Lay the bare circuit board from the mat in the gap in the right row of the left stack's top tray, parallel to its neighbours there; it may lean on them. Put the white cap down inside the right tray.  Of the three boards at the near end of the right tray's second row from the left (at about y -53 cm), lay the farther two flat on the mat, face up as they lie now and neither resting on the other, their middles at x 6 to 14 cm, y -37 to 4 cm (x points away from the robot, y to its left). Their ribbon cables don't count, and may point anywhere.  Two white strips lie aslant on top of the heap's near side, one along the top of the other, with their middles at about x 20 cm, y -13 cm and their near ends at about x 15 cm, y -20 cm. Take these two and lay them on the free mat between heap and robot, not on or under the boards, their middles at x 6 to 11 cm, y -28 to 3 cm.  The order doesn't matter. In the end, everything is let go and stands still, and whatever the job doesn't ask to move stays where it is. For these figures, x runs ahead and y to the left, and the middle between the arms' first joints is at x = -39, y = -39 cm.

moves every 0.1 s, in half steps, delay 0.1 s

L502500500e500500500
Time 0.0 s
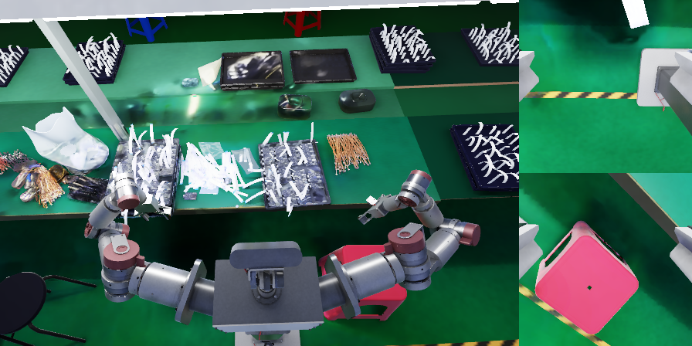C559 R612797378496595531574482565082e662754341 L382797371501600502600499504083e344751343

L506502501500504498500e502500502
L511504505498510498500e504500504
L517506507496514498500e507498509
L523508510496518496500e509498511
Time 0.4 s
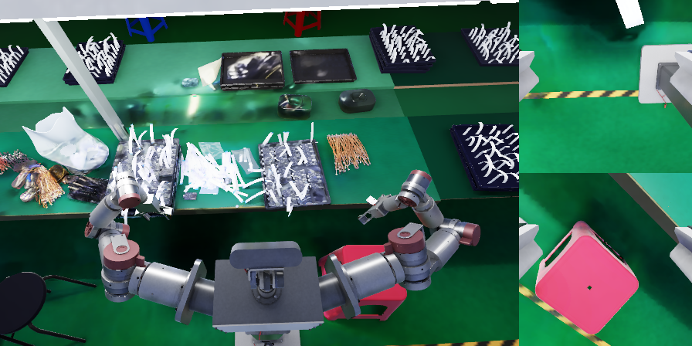C559 R612797378496595531574482565082e662754341 L383798372502600500600498499083e344750344

L527510514495520494500e511498511
L531514513495524494500e513498513
L533516515495528494500e516496517
L536516519493530495500e518494518
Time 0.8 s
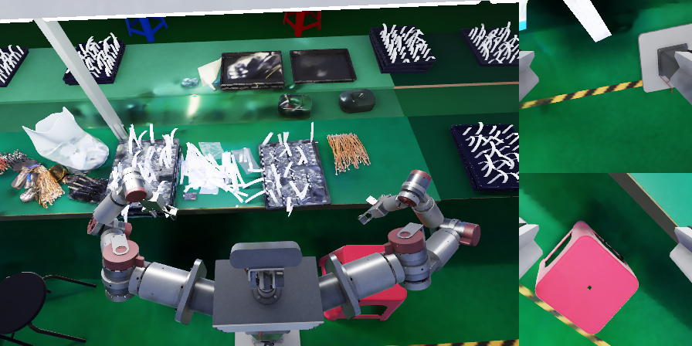C559 R612797378496595531574482565082e662754341 L389801374505600496598494481083e346750346

L538516521495530494500e520492520
L538518525495532492500e520492520
L539522527495534492500e522492520
L539522529497534492500e524492522
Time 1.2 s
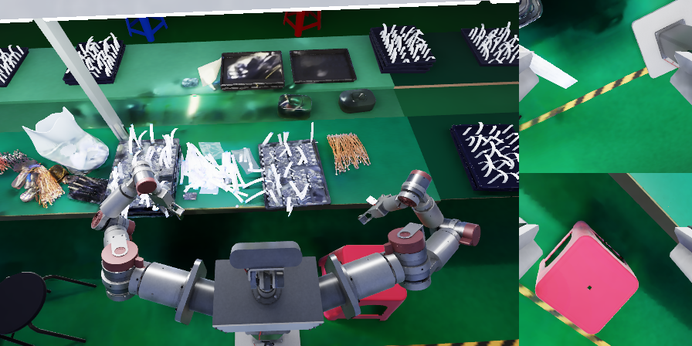C559 R612797378496595531574482565082e662754341 L397805378508599490590489458083e350748350

L537522531499536492500e524492522
L533524535501536494500e524490522
L531526537501536494500e526488522
L528526540501536494500e528488522
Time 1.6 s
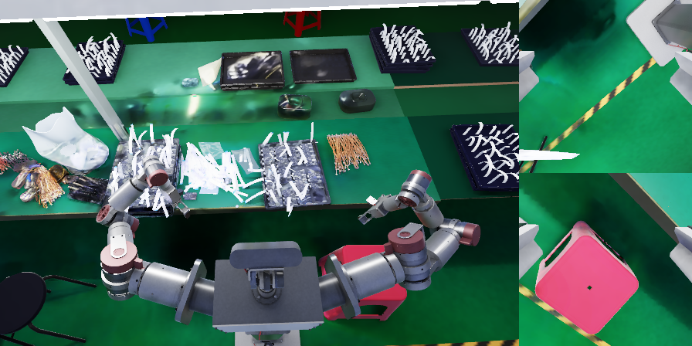C559 R612797378496595531574482565082e662754341 L404811385510599487573484434083e355746355

L524526542504536496500e528486522
L520524544506534497500e528486520
L516524547506534497500e528486520
L512522547506534497500e526486518
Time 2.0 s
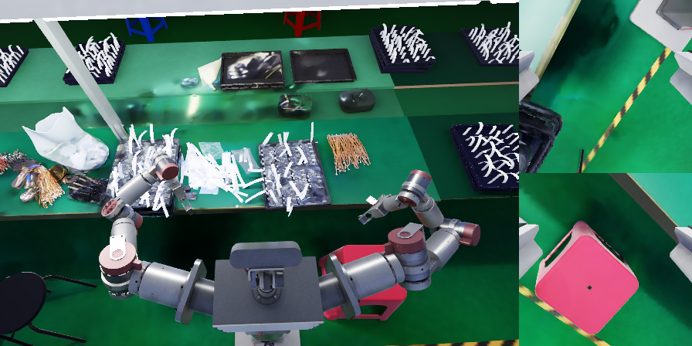C559 R612797378496595531574482565082e662754341 L408816394509599487552484416083e361744359

L508522549508532499500e526486516
L505520550508530499500e523486514
L500516548508528501500e523486514
L498512546508526501500e521488512
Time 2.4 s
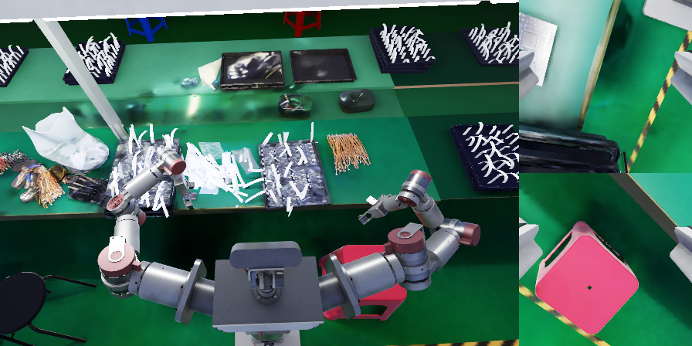C559 R612797378496595531574482565082e662754341 L408821404506599490529488405083e366741362

L496512547508526501500e521488510
L494510545508524503500e519488510
L492506541508520503500e517490509
L493504535508518503500e513492507
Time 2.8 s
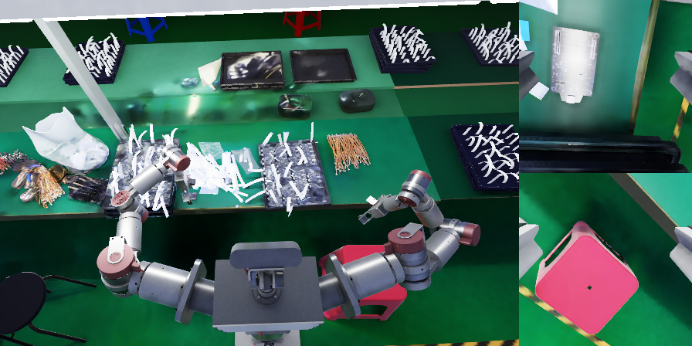C559 R612797378496595531574482565082e662754341 L407824414503600495511495401083e370738364

L493504531506516503500e512492505
L494502525504512504500e512494505
L498500518504508502500e508496503
L501498510e502498502
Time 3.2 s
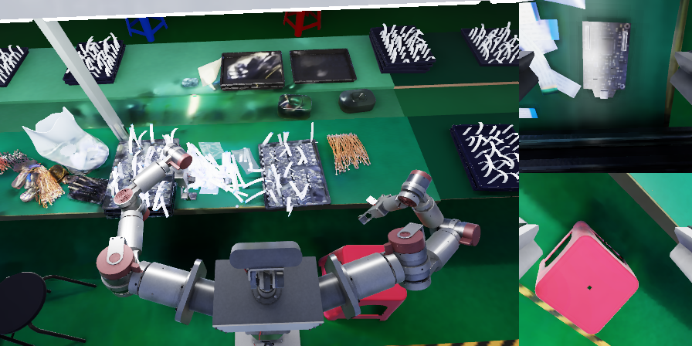C559 R612797378496595531574482565082e662754341 L405825420500600499500499400083e373737366

Le502498500
hold
hold
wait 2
L498508498500502500465
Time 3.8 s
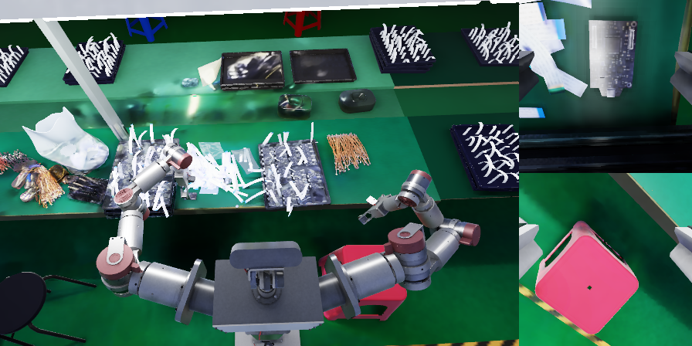C559 R612797378496595531574482565082e662754341 L405825420500600500499500400083e373737366

L489516495500502500465
L487518493500500500475
L485518493500500500494
L487518493
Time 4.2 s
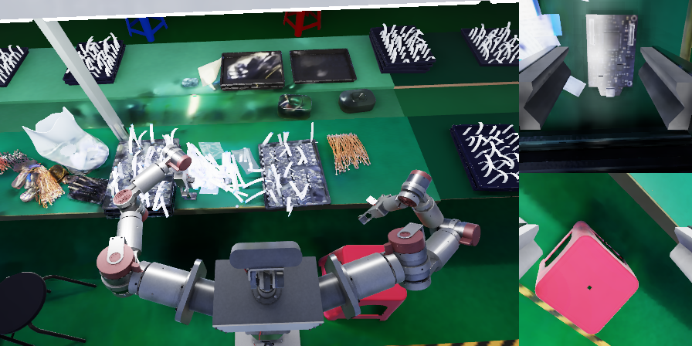C559 R612797378496595531574482565082e662754341 L403827420500600500498500400048e371738365

L487520493
L489522495
L492522497
L496522496
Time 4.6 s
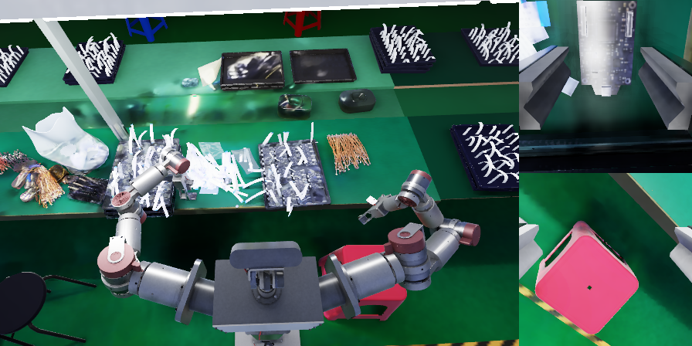C559 R612797378496595531574482565082e662754341 L401831419500600500497500400048e370740364

L500522498
L500516500
L500510498
L502504498500500500481
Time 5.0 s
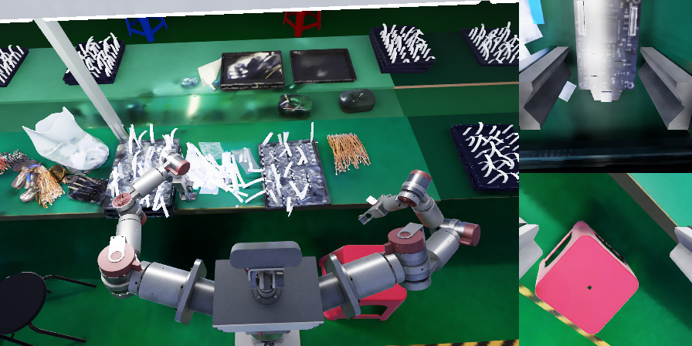C559 R612797378496595531574482565082e662754341 L401834419501600500498500400048e370741363

L500502500500500500481
L500500500500500500488
L502500500500500500489
L502500500500500500489
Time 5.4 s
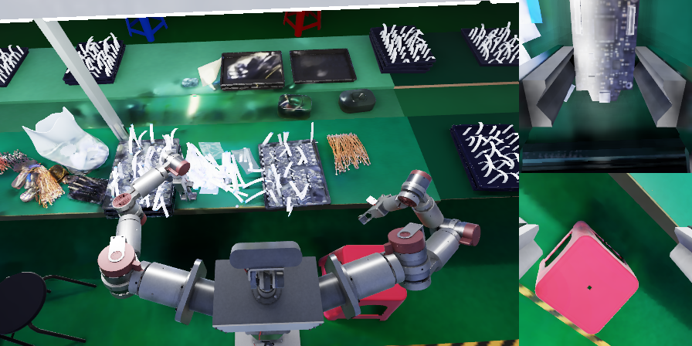C559 R612797378496595531574482565082e662754341 L400835419500600500498500400040e369741363

L500500500500500500489
L500490500
L500480500
L500474500
L498472500
L498472502
L500474502
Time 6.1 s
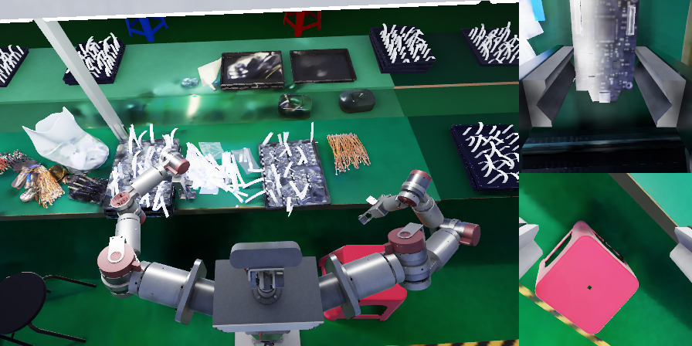C559 R612797378496595531574482565082e662754341 L400831419499600500497500400040e369739364

L500474502
L498474502
L500472500
L500472500
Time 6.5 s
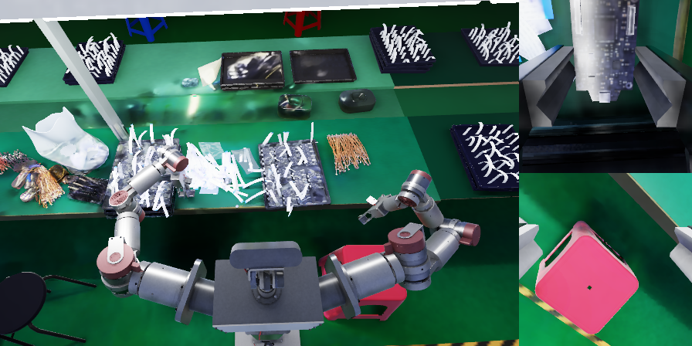C559 R612797378496595531574482565082e662754341 L400825419499600500497500400040e368737364

L500472502
L500472502
L500474502
L498474502
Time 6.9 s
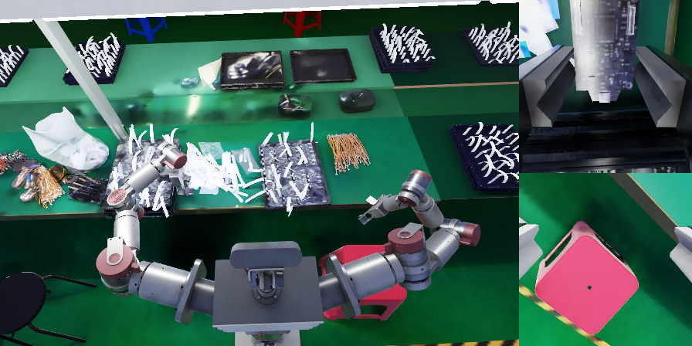C559 R612797378496595531574482565082e662754341 L400820419499600500497500400040e368735365

L498472500
L500472500
L500474502
L500474502
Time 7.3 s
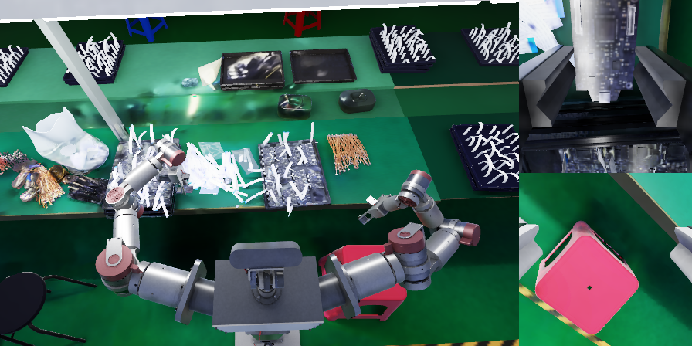C559 R612797378496595531574482565082e662754341 L400815419499600500497500400040e367732365

L500484502
L500496500
hold
hold
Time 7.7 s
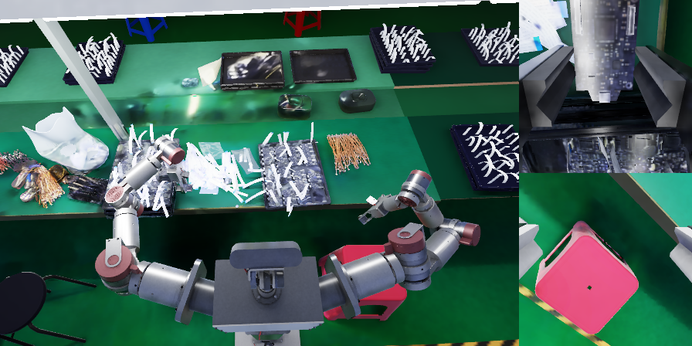C559 R612797378496595531574482565082e662754341 L400812419500600500497500400040e368731365

L492488519502498500490e504500502
L473466557512494499490e512500505
L451448583518490498490e517502507
L437450576514488501490e523502508
